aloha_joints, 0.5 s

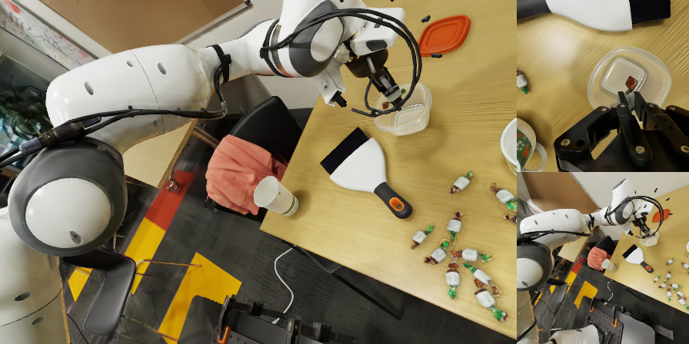R joints -15 56 -9 -72 9 128 33, 699 -272 110, 0 0 -100, 86 51 0, 16. Camera 231 -517 629, 38 71 -60, 25 -70 -67
[-0.262, 0.972, -0.159, -1.254, 0.149, 2.233, 0.573, 0.18]

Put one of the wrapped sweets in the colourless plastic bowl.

[-0.270, 1.093, -0.148, -1.179, 0.155, 2.283, 0.575, 0.00]
